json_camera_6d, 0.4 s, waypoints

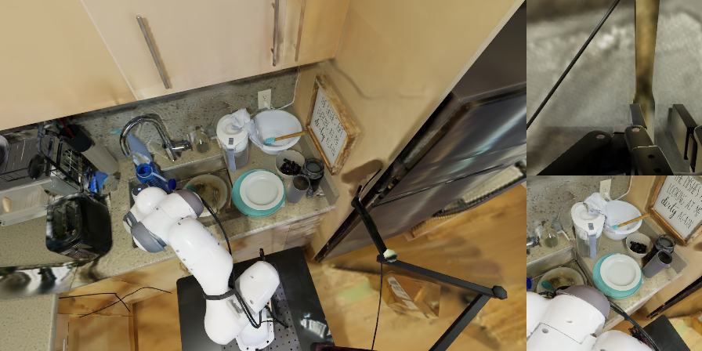R -576 244 1350, -14 54 83, -98 2 -18, 26. Camera 1309, 0 -51 -86
{"arm": {"position": [-0.576, 0.244, 1.350], "rotation": [0.115, 0.840, -0.530, -0.984, 0.023, -0.177], "gripper": 0.026}}

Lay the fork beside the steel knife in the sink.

{"arm": {"position": [-0.575, 0.243, 1.350], "rotation": [0.113, 0.839, -0.532, -0.985, 0.022, -0.174], "gripper": 0.032}}
